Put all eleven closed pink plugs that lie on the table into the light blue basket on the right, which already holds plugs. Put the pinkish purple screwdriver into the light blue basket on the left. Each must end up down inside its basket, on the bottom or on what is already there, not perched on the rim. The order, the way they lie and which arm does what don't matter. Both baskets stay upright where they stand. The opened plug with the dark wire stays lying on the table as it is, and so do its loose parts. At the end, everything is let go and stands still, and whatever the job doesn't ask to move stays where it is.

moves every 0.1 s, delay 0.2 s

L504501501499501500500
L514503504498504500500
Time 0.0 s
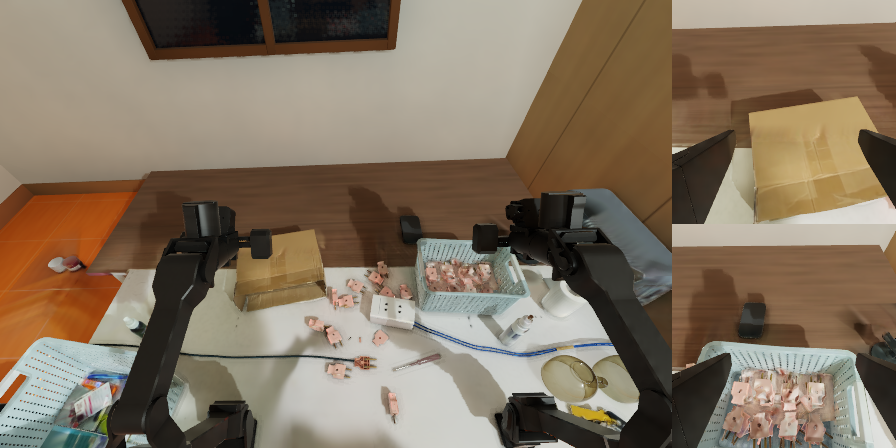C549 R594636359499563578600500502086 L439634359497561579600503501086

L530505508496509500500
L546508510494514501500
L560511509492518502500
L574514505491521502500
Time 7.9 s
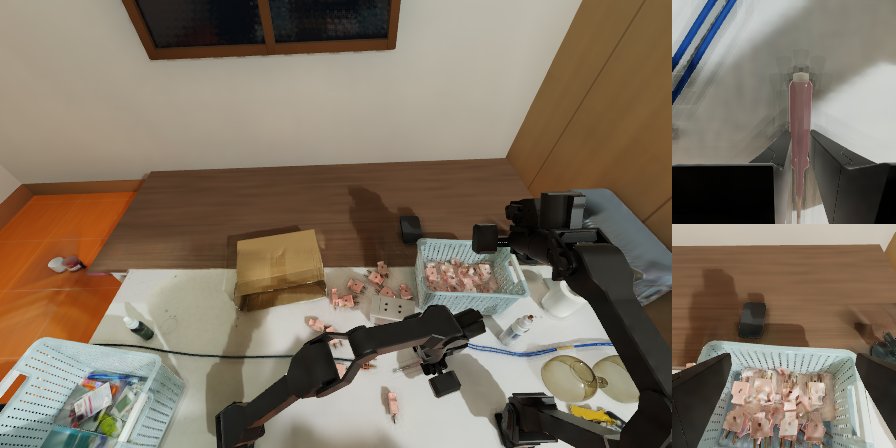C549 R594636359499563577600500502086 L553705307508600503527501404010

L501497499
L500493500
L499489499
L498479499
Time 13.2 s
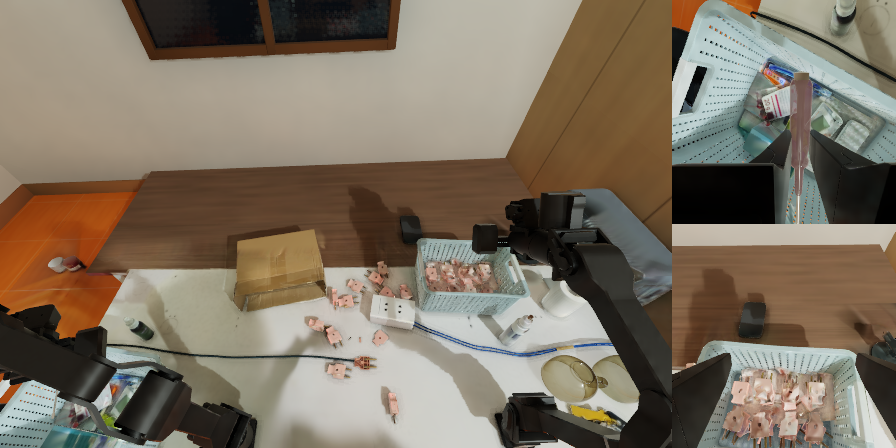C549 R594636359499563577600500502086 L362649290472595508590524536010

L500498476499494500491
L501499483499496500491
L501499491
L501499496
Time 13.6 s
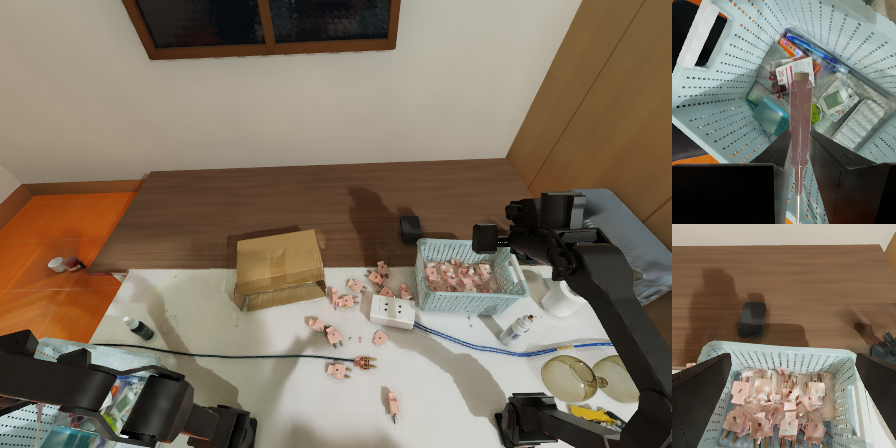C549 R594636359499563577600500502086 L362647276470595504586525545009

hold
hold
hold
hold
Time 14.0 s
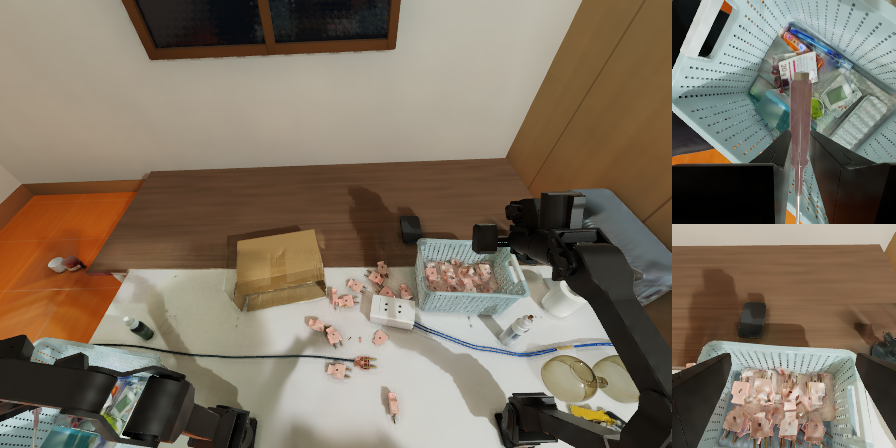C549 R594636359499563577600500502086 L362647275470595503585525546009

L499506500
L497521502501499497491
L497543503501498493491
L499560503502498490491
L504569503503498488491
L511571503503498487491
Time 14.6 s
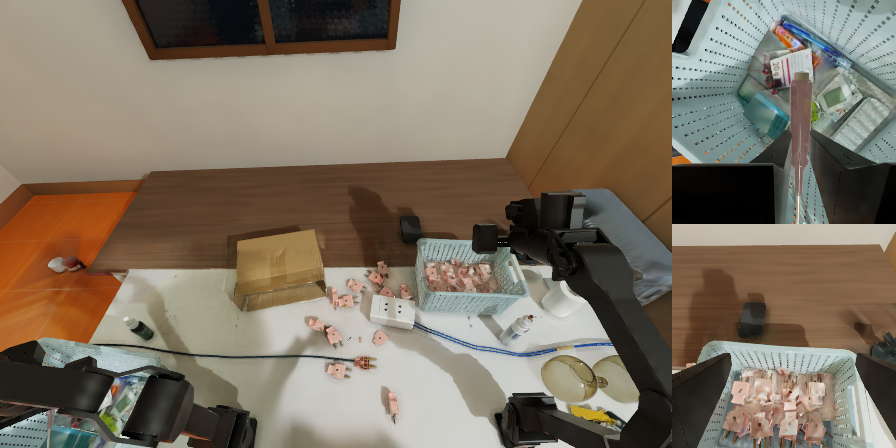C549 R594636359499563577600500502086 L362658275475597504586520547009

L517565502502498489491
L518553501502498491491
L513532501502499495491
L506513500
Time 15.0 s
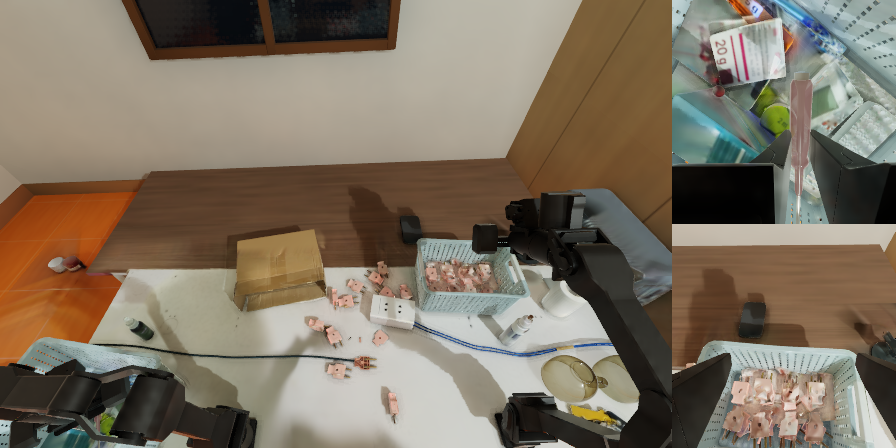C549 R594636359499563577600500502086 L366685276491599507587505550009

L501503500
hold
hold
hold
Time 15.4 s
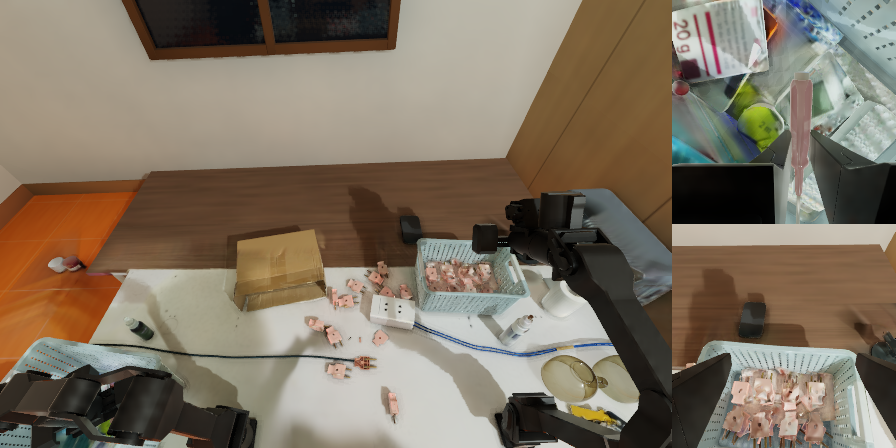C549 R594636359499563577600500502086 L369690276493599509586501550009

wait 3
L500501500
L500504500
L501505500
L501505500
L500504500
L500505500
L501505499
